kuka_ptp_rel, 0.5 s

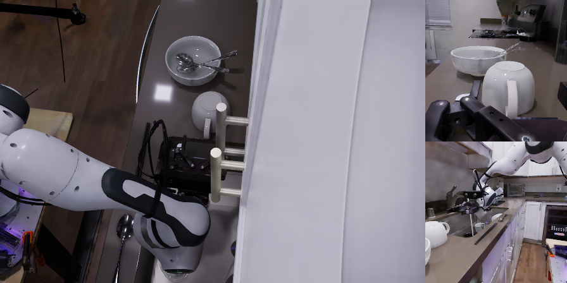R joints -25 34 13 -106 75 88 41, 601 139 93, 1 100 0, 100 -1 0, 88. Camera 697 -439 1135, -6 48 -87, 99 12 0

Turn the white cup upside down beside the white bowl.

END
